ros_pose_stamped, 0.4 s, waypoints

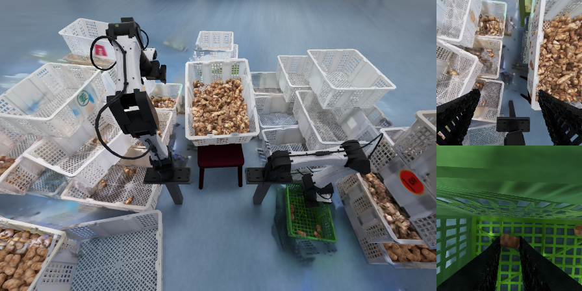R -25 -534 34, -6 -39 -92, -99 12 1, 30. L 276 275 619, 47 -2 -88, 1 -100 2, 94. Camera -404 7 1039, 62 -1 -78, 0 -100 1
right_pose: {position: {x: -0.0245, y: -0.5343, z: 0.0342}, orientation: {x: 0.651, y: -0.731, z: 0.131, w: 0.155}}
right_gripper: {position: 0.0297}
left_pose: {position: {x: 0.2760, y: 0.2748, z: 0.6194}, orientation: {x: 0.971, y: 0.008, z: 0.240, w: 0.011}}
left_gripper: {position: 0.0940}

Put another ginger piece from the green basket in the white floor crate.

right_pose: {position: {x: -0.0162, y: -0.5112, z: 0.1505}, orientation: {x: 0.716, y: -0.682, z: 0.087, w: 0.122}}
right_gripper: {position: 0.0247}
left_pose: {position: {x: 0.2760, y: 0.2749, z: 0.6195}, orientation: {x: 0.971, y: 0.008, z: 0.240, w: 0.011}}
